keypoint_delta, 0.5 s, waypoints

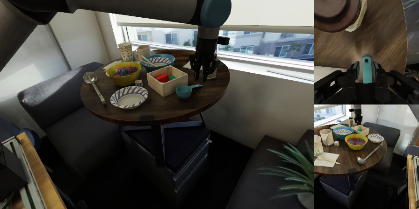R 148 316 587, -13 99 -10, 61 1 -79, 29. Camera 361, -7 60 80, 99 11 0

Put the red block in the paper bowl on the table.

R448414511518504558496498462
